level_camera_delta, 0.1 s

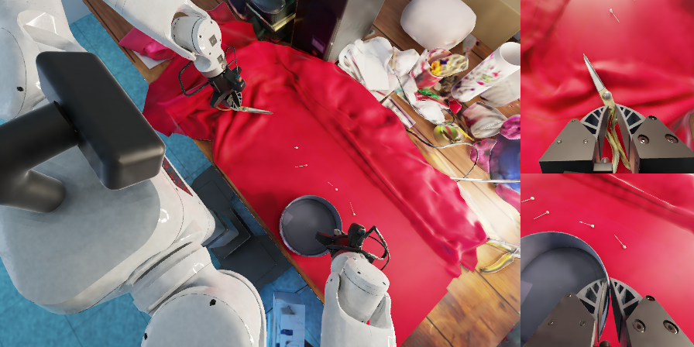R 224 711 14, 19 87 44, 92 0 -40, 4. L -76 707 422, 30 94 -16, -50 1 -87, 19. Camera 758, 0 96 27, 100 0 0

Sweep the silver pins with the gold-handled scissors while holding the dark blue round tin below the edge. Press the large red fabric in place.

R481483459501505500496 L518483482501490497481
